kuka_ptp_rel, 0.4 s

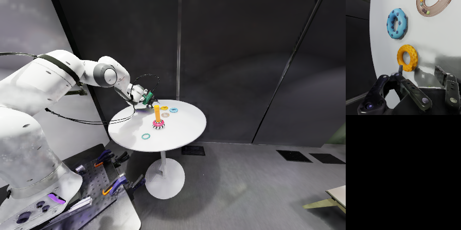R joints 26 59 8 -72 -75 139 10, 765 352 55, 68 -27 -68, -67 12 -73, 66. Camera 192 -485 498, 61 63 -49, 72 -70 -1

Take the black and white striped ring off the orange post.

PTP_REL {A1 0.11, A2 -6.67, A3 0.19, A4 -9.41, A5 0.45, A6 -3.38, A7 -7.96}
GRIP(73.6)
